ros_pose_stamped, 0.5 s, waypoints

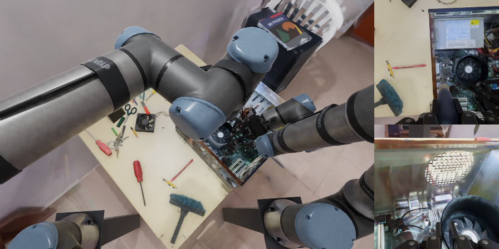R 318 -212 121, -18 75 -63, 91 37 17, 13. L 295 -110 353, 2 3 -100, 59 -81 -1, 22. Camera 73 3 886, 39 -5 -92, -6 -100 3
right_pose: {position: {x: 0.3182, y: -0.2121, z: 0.1206}, orientation: {x: -0.475, y: -0.768, z: -0.301, w: 0.307}}
right_gripper: {position: 0.0132}
left_pose: {position: {x: 0.2950, y: -0.1098, z: 0.3531}, orientation: {x: -0.950, y: -0.312, z: -0.012, w: 0.010}}
left_gripper: {position: 0.0223}

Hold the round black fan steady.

right_pose: {position: {x: 0.3185, y: -0.2121, z: 0.1207}, orientation: {x: -0.476, y: -0.768, z: -0.301, w: 0.307}}
right_gripper: {position: 0.0000}
left_pose: {position: {x: 0.3293, y: -0.1183, z: 0.2877}, orientation: {x: -0.833, y: -0.553, z: 0.012, w: -0.018}}
left_gripper: {position: 0.0000}
